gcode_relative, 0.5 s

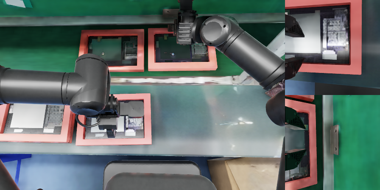R 670 -113 133, 58 0 -82, 0 -100 0, 45. L 276 151 82, -1 9 -100, -100 -3 1, 46. Camera 149 1 852, 30 5 -95, 2 -100 -4

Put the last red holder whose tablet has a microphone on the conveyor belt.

T1 G91 G1 X0.0 Y0.0 Z0.0 A0.0 B0.0 C0.0 S44.7
T2 G91 G1 X-34.8 Y-7.0 Z-3.4 A5.4 B0.0 C0.3 S45.7
